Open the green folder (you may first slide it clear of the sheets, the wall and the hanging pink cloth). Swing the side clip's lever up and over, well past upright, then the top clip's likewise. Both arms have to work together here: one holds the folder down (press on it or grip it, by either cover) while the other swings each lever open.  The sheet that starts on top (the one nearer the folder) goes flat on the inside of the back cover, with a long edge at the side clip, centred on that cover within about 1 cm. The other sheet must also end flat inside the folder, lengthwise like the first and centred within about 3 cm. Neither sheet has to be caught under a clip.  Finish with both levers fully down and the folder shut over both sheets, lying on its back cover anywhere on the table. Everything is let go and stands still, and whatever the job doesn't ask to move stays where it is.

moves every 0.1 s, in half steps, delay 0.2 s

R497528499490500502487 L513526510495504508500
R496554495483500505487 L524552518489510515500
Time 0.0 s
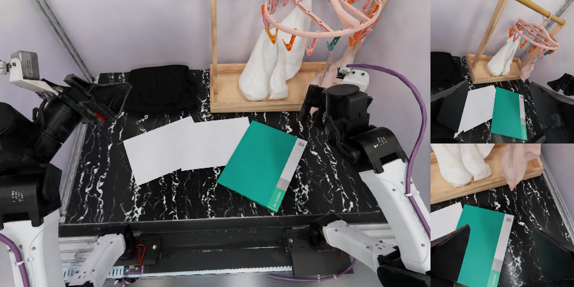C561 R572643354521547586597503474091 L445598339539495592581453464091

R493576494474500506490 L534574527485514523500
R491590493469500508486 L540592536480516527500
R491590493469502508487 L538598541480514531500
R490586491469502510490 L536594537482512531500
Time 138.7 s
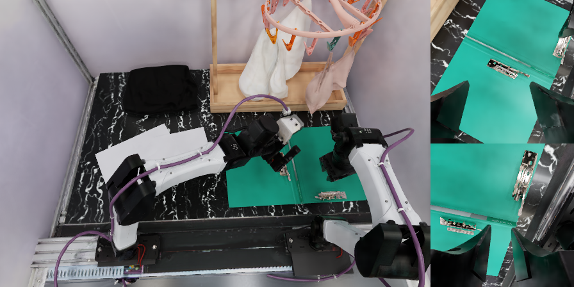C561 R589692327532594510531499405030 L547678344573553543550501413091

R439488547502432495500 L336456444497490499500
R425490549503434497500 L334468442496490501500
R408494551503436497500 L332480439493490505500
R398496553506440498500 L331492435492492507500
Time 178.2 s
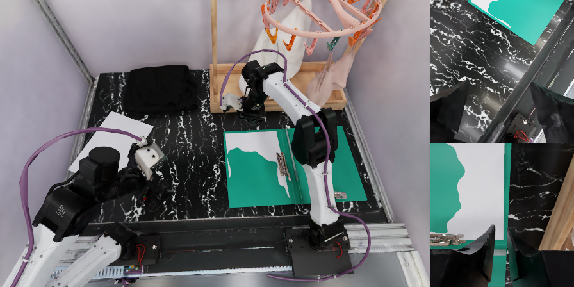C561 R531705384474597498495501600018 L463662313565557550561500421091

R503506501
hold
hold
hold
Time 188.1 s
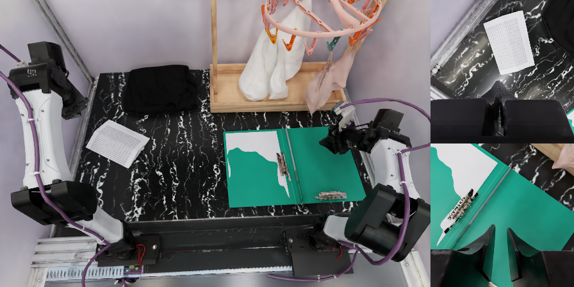C561 R588689357451562561579501562018 L398651359463584541572498569000

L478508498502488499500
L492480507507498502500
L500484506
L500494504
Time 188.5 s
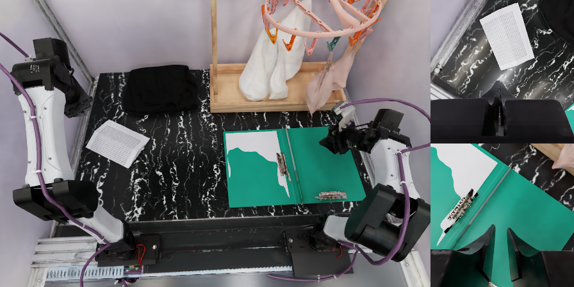C561 R588689357451562561579501562018 L400651359465585540575500566000

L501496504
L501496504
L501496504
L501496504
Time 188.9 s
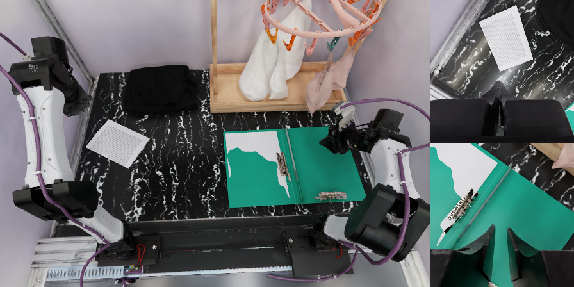C561 R588689357451562561579501562018 L400650359465584541575499566000

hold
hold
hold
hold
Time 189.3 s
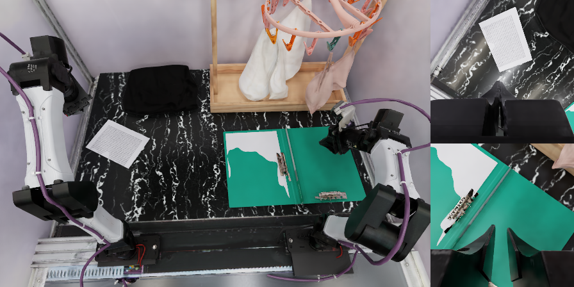C561 R588689357451562561579501562018 L400649359464583542575499566000

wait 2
L504530516497492497514
L507554529493486494509
L506574538493480492508
L505590545490474491506
L501594547491470493508
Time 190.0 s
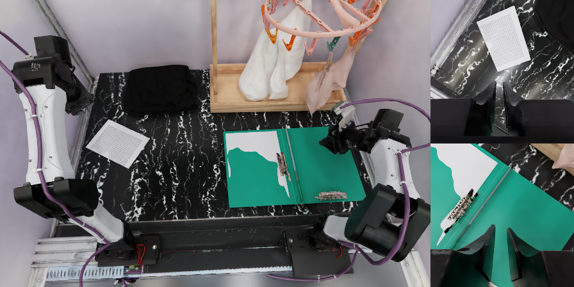C561 R588689357451562561579501562018 L401652361465585540574498567010

L499584548495468493507
L499584548496468495509
L498586546496468495509
L498584544494468496506
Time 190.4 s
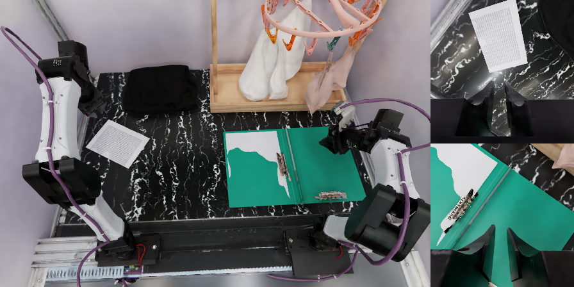C561 R588689357451562561579501562018 L403665368466589531566499575017

L499588541494470496509
L501590540492470495508
L499578537494474496507
L497578537496478495500
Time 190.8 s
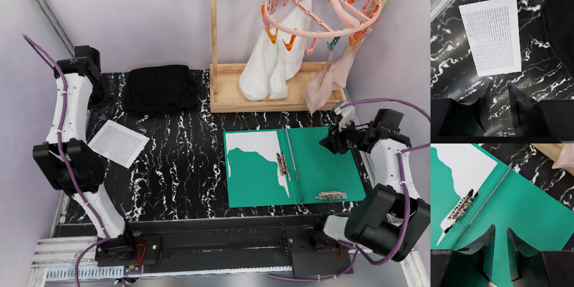C561 R588689357451562561579501562018 L404678375467591523557500582029

L497574542499482496500
L497556537501486497500
L497556537502490495500
L500554534502494495500
